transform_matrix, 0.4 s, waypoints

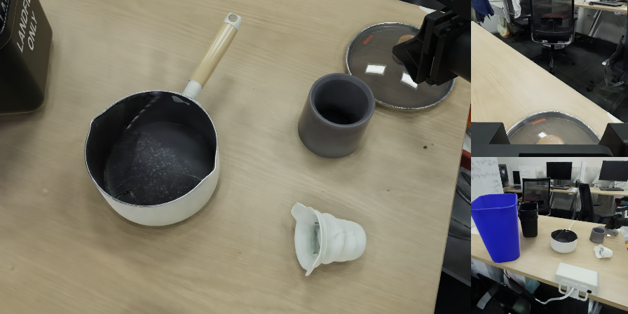R 581 -329 49, 93 -19 -31, -20 -98 -1, 34. Camera 403 153 559, 35 -29 -89, -63 -77 1
matrix: 0.306 -0.197 0.931 0.581 -0.067 -0.980 -0.185 -0.329 0.950 -0.006 -0.314 0.049; gripper: 0.034

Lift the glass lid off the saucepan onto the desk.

matrix: 0.316 -0.201 0.927 0.580 -0.067 -0.980 -0.189 -0.327 0.946 -0.003 -0.323 0.047; gripper: 0.058
